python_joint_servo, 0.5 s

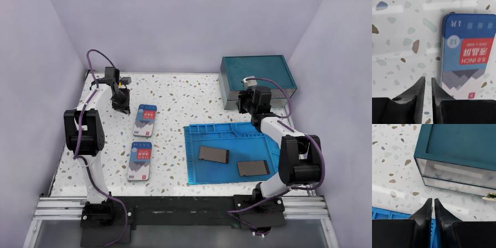R joints -1 89 48 12 -11 -6, 436 -283 142, 87 17 -46, 19 -98 0, 5. L joints -4 124 101 -47 9 2, 466 244 73, 33 -19 -92, -16 -98 15, 7. Camera -158 30 957, 51 -6 -86, -8 -100 2
right.servo_j([-0.019, 1.545, 0.843, 0.217, -0.190, -0.099])
right.gripper.move(0.005)
left.servo_j([-0.073, 2.164, 1.766, -0.813, 0.162, 0.030])
left.gripper.move(0.007)

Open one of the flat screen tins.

right.servo_j([0.189, 1.710, 0.870, 0.338, -0.616, -0.267])
right.gripper.move(0.003)
left.gripper.move(0.003)
